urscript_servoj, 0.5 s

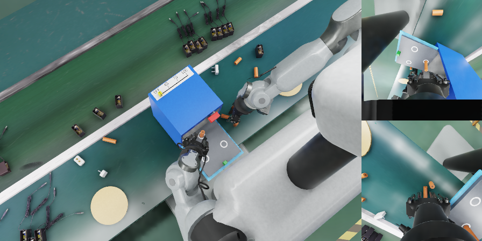R joints 10 35 -97 120 -78 26 -44, 267 -159 15, 15 11 -98, -61 79 0, 36. L joints 93 -77 -20 -137 -139 -41 -66, 247 21 165, 32 -56 -77, 87 50 -1, 25. Camera 89 247 1242, 22 -18 -96, -58 -81 1
servoj([0.1789, 0.6141, -1.7009, 2.0936, -1.3599, 0.4582, -0.7595]) # right
rq_move(152) # right
servoj([1.6287, -1.3435, -0.3477, -2.3836, -2.4222, -0.7070, -1.1585]) # left
rq_move(184) # left

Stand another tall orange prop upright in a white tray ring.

servoj([0.1814, 0.6109, -1.7008, 2.0914, -1.3618, 0.4680, -0.7442]) # right
rq_move(241) # right
servoj([1.6276, -1.3435, -0.3491, -2.3847, -2.4233, -0.7080, -1.1587]) # left
rq_move(182) # left
